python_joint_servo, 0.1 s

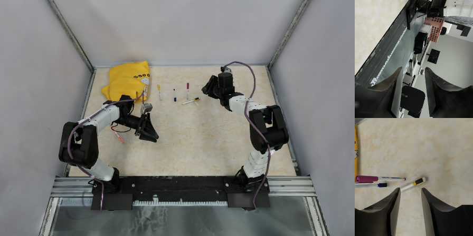R joints 15 101 62 8 -4 35, 469 -148 122, 80 29 -53, -4 -85 -52, 32. L joints -11 91 55 -56 69 -3, 182 104 164, -21 -91 -36, 3 -37 93, 32. Camera -164 -20 961, 48 3 -87, 0 -100 -3
right.servo_j([0.259, 1.772, 1.083, 0.138, -0.073, 0.608])
right.gripper.move(0.032)
left.servo_j([-0.200, 1.580, 0.955, -0.977, 1.197, -0.060])
left.gripper.move(0.032)

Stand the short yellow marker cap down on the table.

right.servo_j([0.310, 1.931, 1.455, -0.437, 0.081, 0.994])
right.gripper.move(0.033)
